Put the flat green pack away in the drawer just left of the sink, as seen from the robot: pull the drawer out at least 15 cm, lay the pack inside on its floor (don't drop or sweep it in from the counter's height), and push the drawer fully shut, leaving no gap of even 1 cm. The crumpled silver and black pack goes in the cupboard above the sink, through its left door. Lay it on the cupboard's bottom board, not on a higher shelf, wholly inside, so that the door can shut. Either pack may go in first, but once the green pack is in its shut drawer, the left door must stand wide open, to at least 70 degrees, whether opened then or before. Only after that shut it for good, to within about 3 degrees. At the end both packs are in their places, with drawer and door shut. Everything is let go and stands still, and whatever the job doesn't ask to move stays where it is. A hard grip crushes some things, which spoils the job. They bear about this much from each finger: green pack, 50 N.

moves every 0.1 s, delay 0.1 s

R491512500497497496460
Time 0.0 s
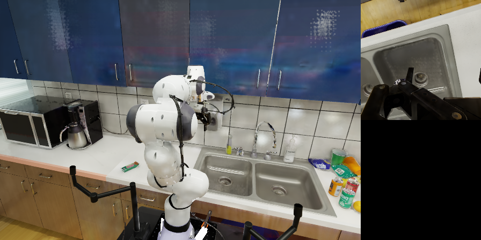C522 R524627521507600504415504553087e486564403

R482523501494495493460
R474534501491492489460
R471539502490491487464
R472540502490491486474
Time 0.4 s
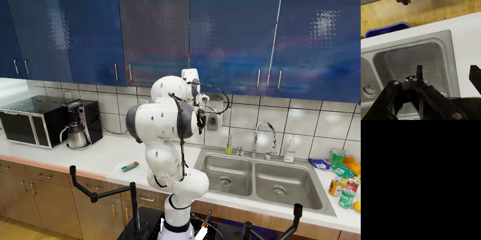C522 R517634521514599497412514546057e485564405

R473540502491492486483
R474539502491492486491
R474539503491491486500
R474539503492491487500
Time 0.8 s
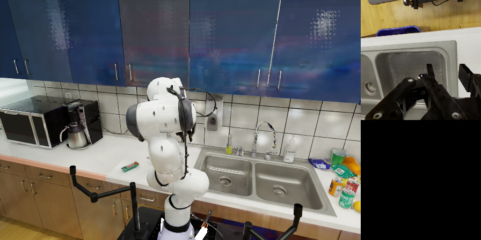C522 R508646521527596488411529534040e485562411

R474539503492491487500
R474539503492491487500
R474539503492491487500
R482528504495493490500
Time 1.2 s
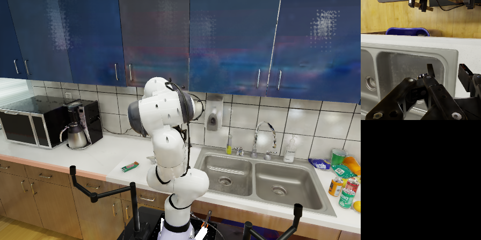C522 R500658521540590483412543522039e485561418

R481529504495493490500
R480530504495492490500
R475534504495491489500
R479527505496493491500
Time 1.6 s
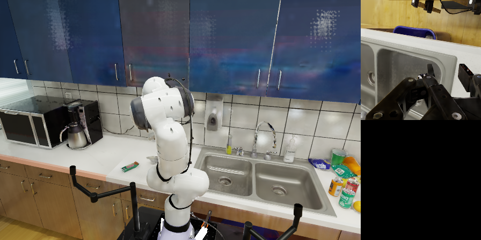C522 R494667521550585481415552511039e485560427

R477529505496492491500
R476530507496491491500
R473534507496490490500
R476528506497492492500
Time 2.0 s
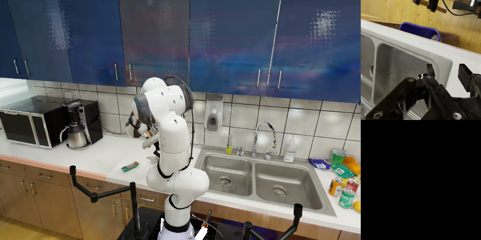C522 R487676521559579483420560500039e486560437

R475530505498491493500
R475531504499490493500
R472534504500488492500
R476528503500490494500
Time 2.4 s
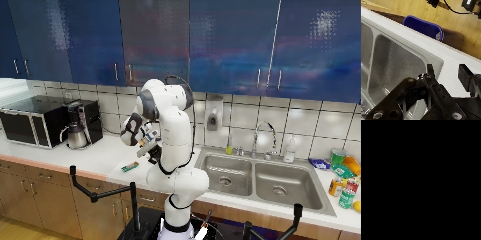C522 R481685521566574488425566490039e486561449

R474530503501490494500
R473531504501490493500
R470534505502488492500
R475528503501491493500
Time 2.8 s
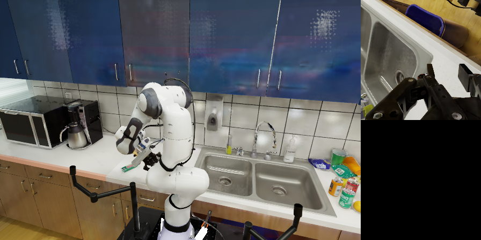C522 R473695521571570497431570481039e485565460

R474529503501491493500
R473530504502491492500
R470533505503489491500
R475527504503491493500
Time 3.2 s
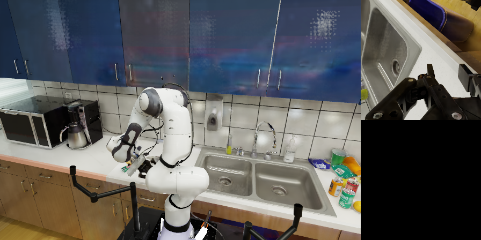C522 R466704520575565506438574474039e482571472

R475530504503491493500
R475531505503491492500
R472533507504489491500
R477527506503492492500
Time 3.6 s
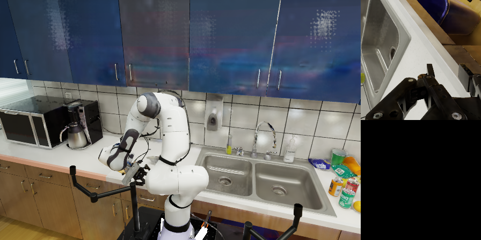C522 R458713520578561516446578468039e476579481

R475529505504491492500
R474530506505490492500
R470533507505489491500
R476527506505491492500
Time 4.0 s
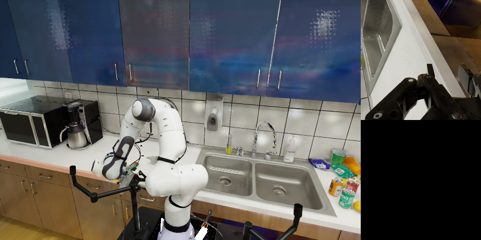C522 R450722520579555526455582464039e468588488

R475529506505491492500
R475531509506490492500
R472535510506489491500
R477528509505491492500
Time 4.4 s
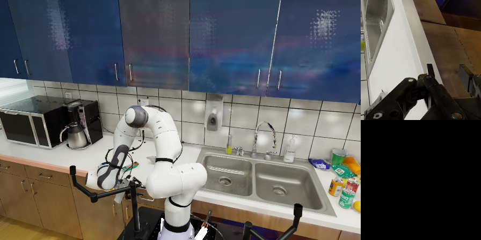C522 R443731521579549537464585462039e458599491

R479531510506491492500
R480534514506490492500
R480538517506488492500
R484531515506491493500
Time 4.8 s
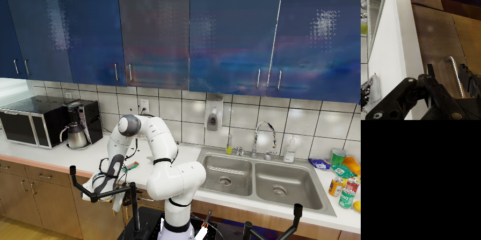C522 R437741522577543547474588461039e449611491

R491532519505491493500
R497532525505492493500
R501533529505491493500
R502527525504493494500
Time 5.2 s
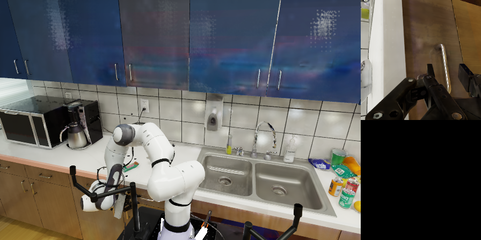C522 R436751527575537555482591462039e444621491

R506521523503495495500
R507515522502496496500
R508510522501497497500
R507507520501497498500
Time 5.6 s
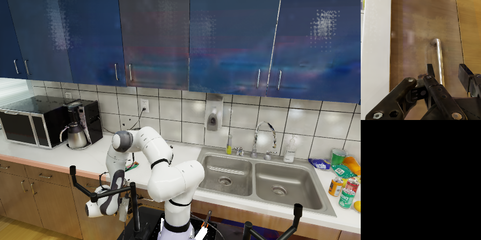C522 R440758532574533559487592464039e442628491

R506506517
R504506515
R504506513
R504506512
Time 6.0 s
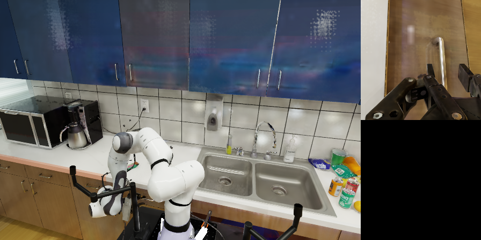C522 R442759535574532560488593465039e443630492

R504506512
R504506512
R503505511
R502503509
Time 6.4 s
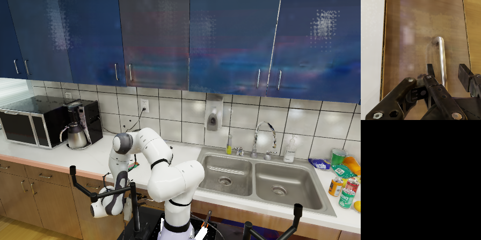C522 R443761537573531560489593465039e443630492

R500502507
R500502506
R499502506
R499501506
R500501505
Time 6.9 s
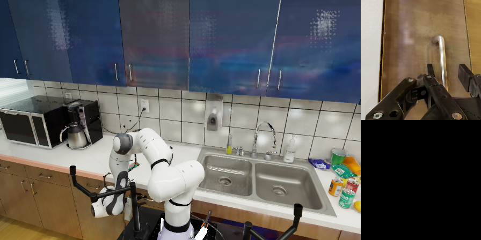C522 R443761538573532560489593465039e443631493

R501501504
R501501502
hold
hold
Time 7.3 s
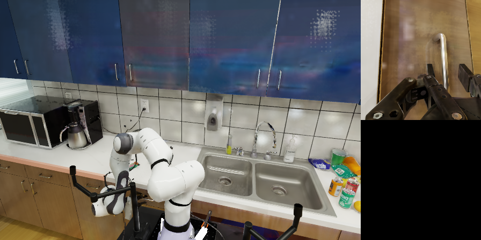C522 R444761539573532560489593464039e443631493

hold
hold
R499499499500499499460
R499499500500499499460
R499499500500499499463
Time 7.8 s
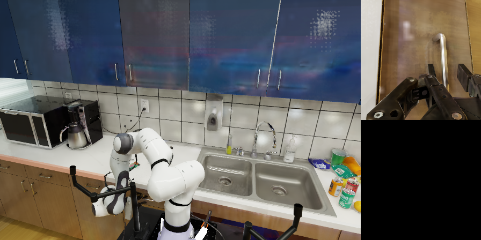C522 R444762539573532560489593464027e444631493

R499499499500499500472
R499499499500500500481
R499500499500500500490
R499501499500500500491
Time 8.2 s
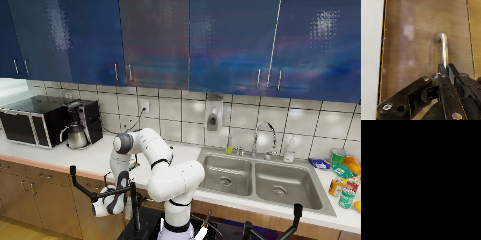C522 R444761539573532561490593464009e443631492

R499501499500500500491
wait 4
R495501484
R491501470
R491501470
R488501459
R486501451
R486501450
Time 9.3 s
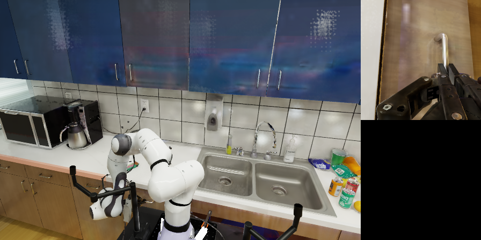C522 R442761532573531561492593464009e440631490

R485501446
R484501444
R485501448
R485501448
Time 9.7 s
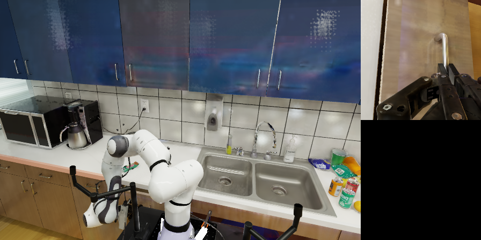C522 R438761518573530561492593463009e436631486

R486501451
R488501457
R489501462
R491501468
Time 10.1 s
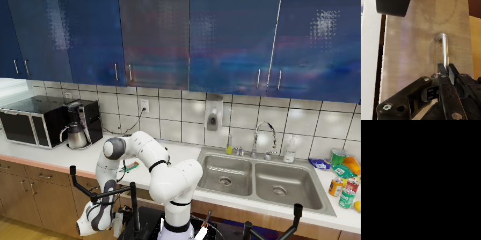C522 R434761507573531561492593463009e433632482

R492501473
R493501477
R495501481
R495501482
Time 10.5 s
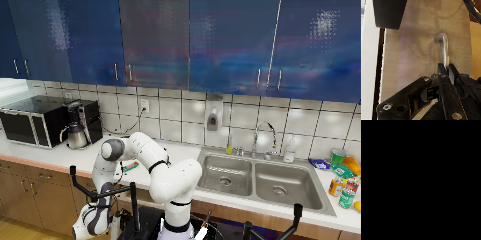C522 R433761501573531561492593463009e431633479

R495501483
R495501482
R495501482
R495501483
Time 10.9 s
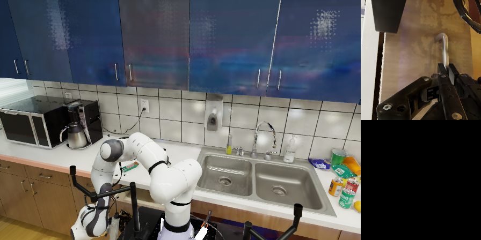C522 R432761499573531562492593463009e430633478

R496501486
R497501488
R497501491
R498501492
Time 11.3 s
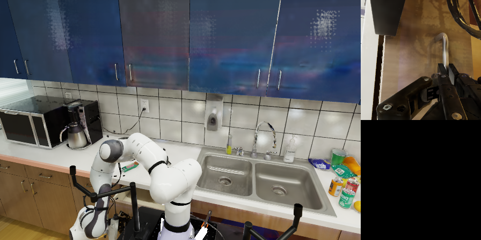C522 R431761497572531562492593463009e430633478

R498501492
R498501492
R498501492
R498501494
R499501497
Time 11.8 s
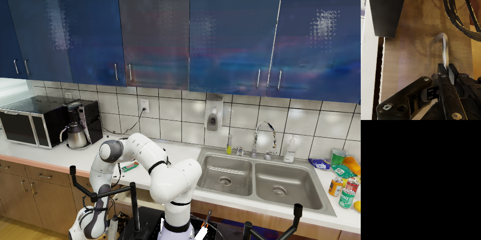C522 R431761495573531561491593464009e430634478

hold
hold
R501501502
R501501502
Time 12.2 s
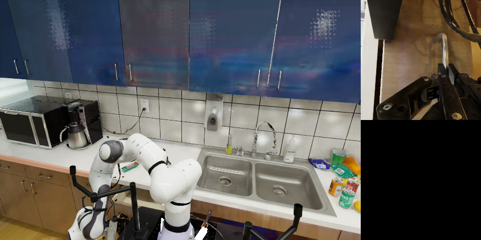C522 R431761495573531561490593464009e430634477

R501501502
R501501502
R501501502
R501501502
R501501502
R501501502
R500501502500500500540
R500500501500500500540
R497498499500500500540
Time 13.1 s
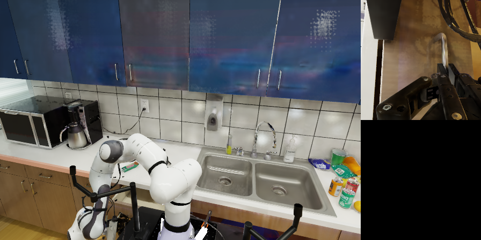C522 R430762494573532560489593464018e430634478

R497493497500499499540
R484476493499503504540
R471460488499506508539
R468447494498511514531
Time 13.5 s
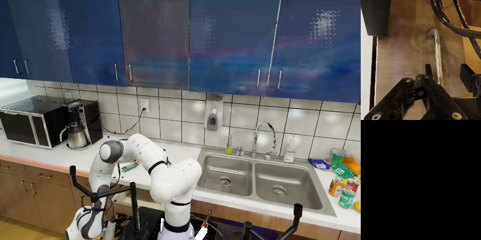C522 R426762492573537557483591463053e431632478

R470437502497513517522
R479434512497514519513
R489435517497514519505
R498439519498514518500
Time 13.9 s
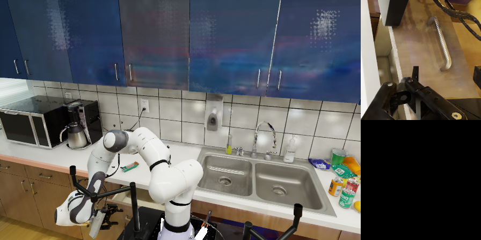C522 R412748494572554543459584464074e437620482

R503443518499514518500
R505447520500514517500
R506449521501514517500
R507453525502515516500
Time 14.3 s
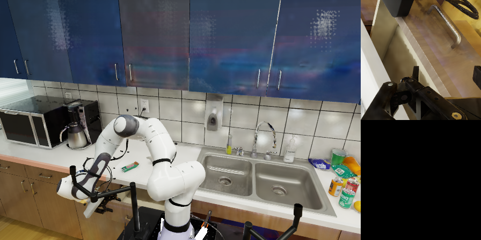C522 R407736502565570529436571472074e449605487

R508456527502516515500
R509460530503517513500
R510464532504518512500
R512473520503512507500
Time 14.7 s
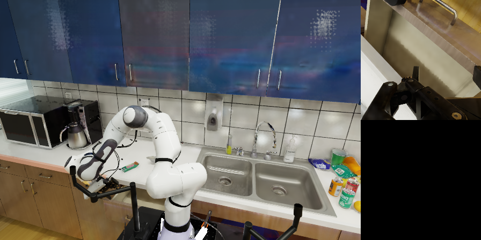C522 R405726513556581518419558487074e459596489

R511477521503512507500
R509479523504514507500
R508482518503511505500
R508482525503513505500
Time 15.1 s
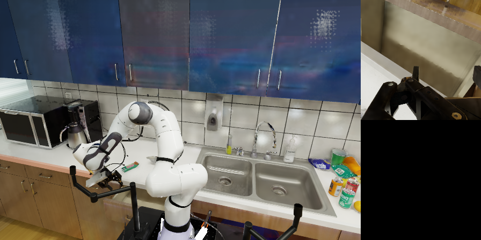C522 R405722523549587512413549501074e465592490

R508482529504515506500
R508484523503512504500
R508484527503513505500
R507484530503515507500
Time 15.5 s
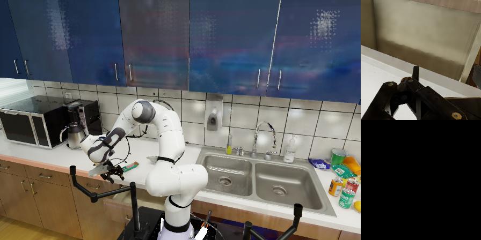C522 R404719533542590507410541515074e469592492

R507485523503512505500
R508484527503513506500
R507484529502515507500
R506486522502512505500
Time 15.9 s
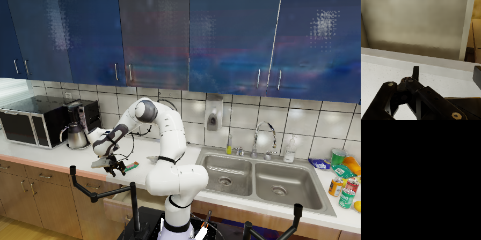C522 R403716543533594504410530531074e473592493

R506486526502513506500
R505486528502515507500
R504489520501512505500
R504489524501513506500
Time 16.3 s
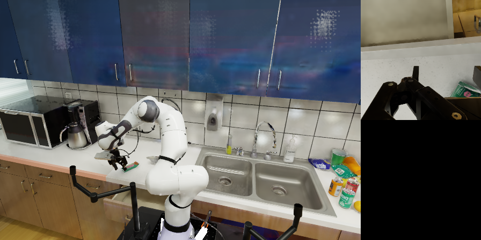C522 R404713555524597502413520545074e476592495

R502490527500514507500
R501493520500511506500
R500494522500512507500
R499496520499512507500
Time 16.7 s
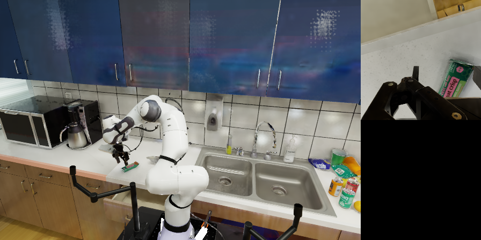C522 R404709565514599501419511558074e479593496

R499497519499512506500
R500498511499508504500
R499499507499506503500
R498500504499505502500
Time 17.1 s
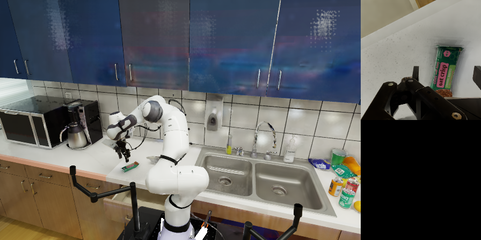C522 R403708573506600501426504567074e481594498

R498500503499505502500
R499500502499504501500
R500500501498503501500
R500500500498503501500
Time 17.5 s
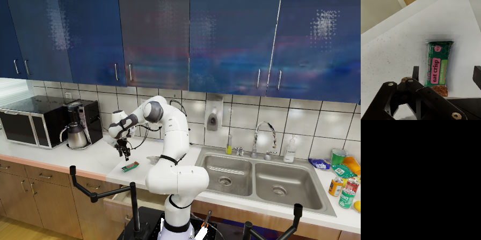C522 R403707577502600501430500571074e482596499

R500500500498502501500
R500501499499502500500
R500501497499501500500
R500502493
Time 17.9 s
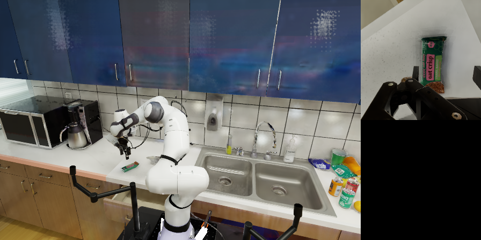C522 R403706580498600501433498574074e482597500

R500502491
R500502489498499497500
R500502489498499497500
R501502488498499497500
R501502488498498497500
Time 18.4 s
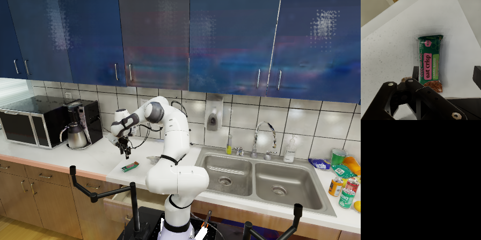C522 R402706580497600501434497575074e482597500

R501502488498498497500
R502502490498498497500
R503501493499498497500
R504499496
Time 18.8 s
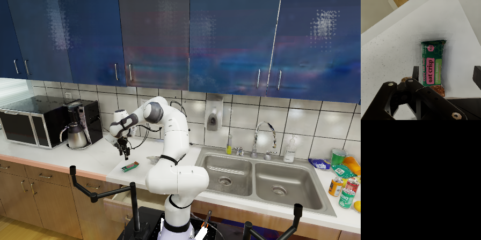C522 R401708578499600499433500574074e481597500

R504497499
R504496500
R504496501
R503497500
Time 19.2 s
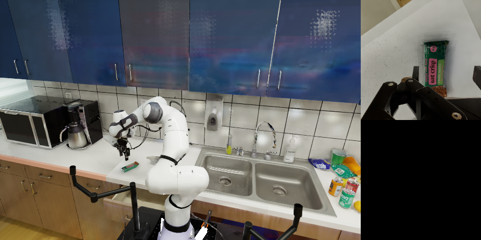C522 R402707578500600500433500574074e481597499

R501498499
hold
hold
hold
